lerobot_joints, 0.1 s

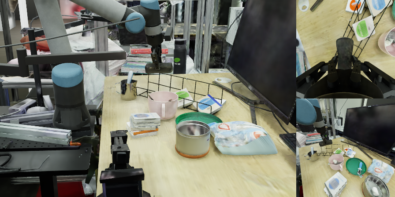R joints -180 -101 129 -129 -80 26, 408 176 173, 18 17 -97, -40 -89 -24, 43. Camera 27 -1256 586, 21 91 -37, 97 -23 0
{"j1.pos": -180.0, "j2.pos": -100.8, "j3.pos": 129.4, "j4.pos": -129.3, "j5.pos": -80.1, "j6.pos": 25.9, "grip.pos": 51}

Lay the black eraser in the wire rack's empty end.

{"j1.pos": -182.0, "j2.pos": -104.5, "j3.pos": 134.4, "j4.pos": -131.7, "j5.pos": -79.0, "j6.pos": 41.1, "grip.pos": 4}
